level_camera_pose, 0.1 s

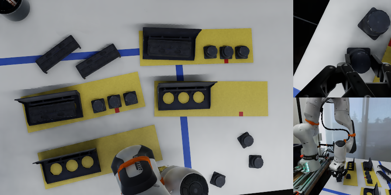R 78 941 -206, -17 98 -14, -53 3 85, 40. Camera 966, 6 100 5, 100 -6 0
R519735198483598486447503585040

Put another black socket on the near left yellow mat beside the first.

R516721201484596479451511587001
